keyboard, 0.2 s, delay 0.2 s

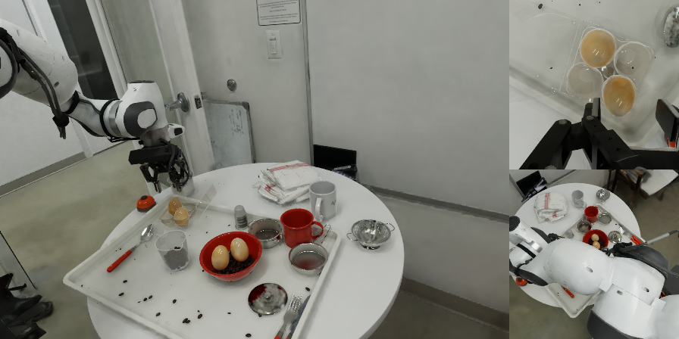R -344 492 879, -3 100 0, -100 -3 -5, 54. Camera 620, -6 46 88, 99 13 0

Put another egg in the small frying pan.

> a2 f5 w2 q1 x1
